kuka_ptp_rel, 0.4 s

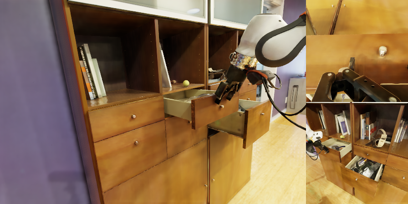R joints 21 -30 -15 -156 -15 152 9, 464 66 303, 43 7 -90, -17 99 -1, 85. Camera -10 614 474, 90 -39 -22, -41 -91 -8

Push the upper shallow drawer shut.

PTP_REL {A1 2.12, A2 8.89, A3 -1.42, A4 7.15, A5 3.44, A6 3.23, A7 -2.13}
GRIP(85.2)
